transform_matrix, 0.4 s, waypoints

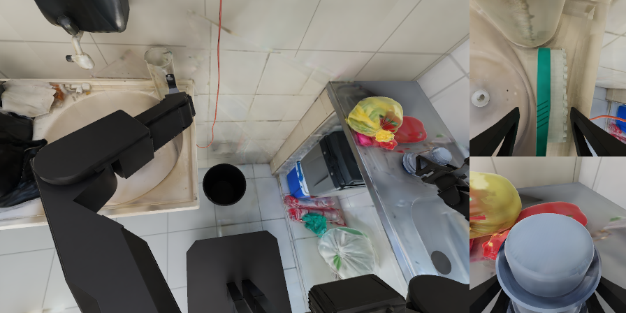R 345 -673 82, 91 -26 -32, -29 -96 -2, 69. L 639 230 35, 49 10 -86, 20 -98 0, 56. Camera 184 153 623, 39 -17 -90, -13 -98 12
right matrix: 0.302 -0.286 0.910 0.345 -0.113 -0.958 -0.264 -0.673 0.947 -0.023 -0.321 0.082; gripper: 0.069
left matrix: 0.847 0.197 0.494 0.639 0.171 -0.980 0.098 0.230 0.503 0.002 -0.864 0.035; gripper: 0.056

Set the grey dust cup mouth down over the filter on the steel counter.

right matrix: 0.329 -0.275 0.903 0.341 -0.094 -0.962 -0.258 -0.672 0.939 0.000 -0.343 0.068; gripper: 0.058
left matrix: 0.844 0.189 0.502 0.641 0.164 -0.982 0.094 0.226 0.510 0.003 -0.860 0.035
